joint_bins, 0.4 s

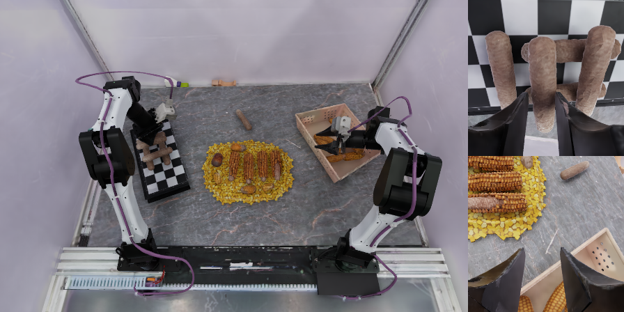R joints -15 101 68 -50 -72 -102, 362 -244 149, 28 91 -30, 93 -19 31, 37. L joints 7 124 110 -78 17 74, 402 341 99, 1 -30 -95, -92 -38 11, 25. Camera -153 0 959, 49 4 -87, 1 -100 -4

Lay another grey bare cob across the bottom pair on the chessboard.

128 128 128 128 128 128 116 127 128 128 128 128 127 27
